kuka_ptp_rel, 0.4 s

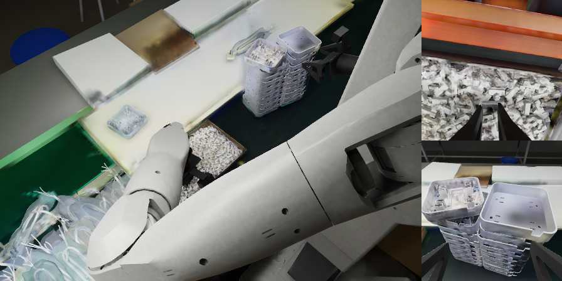R joints 45 -3 -3 133 -4 -19 1, 361 -241 240, 94 1 -35, 1 -100 0, 89. L joints 42 54 -86 -93 -46 -31 57, 419 246 10, -12 -3 -99, -16 99 -1, 16. Camera -11 562 980, 41 -40 -82, -70 -71 0

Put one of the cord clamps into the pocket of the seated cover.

L: PTP_REL {A1 1.44, A2 3.59, A3 0.62, A4 -7.43, A5 4.28, A6 0.70, A7 5.44}
L: GRIP(10.9)
